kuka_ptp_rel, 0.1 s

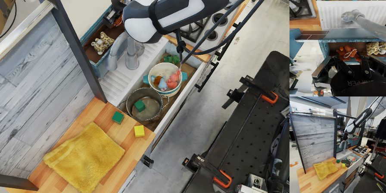R joints -13 63 8 -79 -14 163 -2, 800 -74 264, 37 0 -93, -5 100 -2, 59. Camera 401 295 948, 22 -28 -93, -79 -61 0

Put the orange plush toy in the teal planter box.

PTP_REL {A1 0.10, A2 -0.05, A3 -0.10, A4 -0.03, A5 0.26, A6 0.01, A7 -0.15}
GRIP(19.1)
